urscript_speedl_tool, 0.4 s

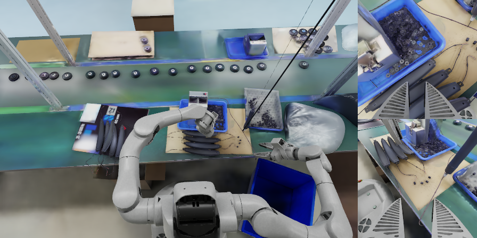R 449 1241 477, -50 78 38, 61 0 79, 69. L 147 1262 598, 11 97 23, 77 6 -63, 35. Camera 1341, -2 87 49, 100 2 0

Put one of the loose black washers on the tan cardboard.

speedl(in_tool([0.000, 0.000, 0.000, 0.00, 0.00, 0.00]), a=5) # right
rq_move(107) # right
speedl(in_tool([0.040, -0.075, 0.014, 0.18, 0.12, -0.71]), a=5) # left
rq_move(182) # left
